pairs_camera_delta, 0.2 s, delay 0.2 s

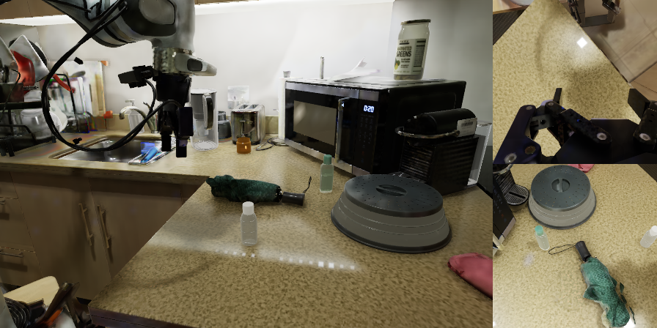R -159 -20 657, -4 98 17, -55 -17 82, 88. Camera 392, -3 -94 -33

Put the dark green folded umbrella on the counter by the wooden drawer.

position x=+31 y=+0 z=+27 rotation rx=+1.7 ry=+8.8 rz=+2.3
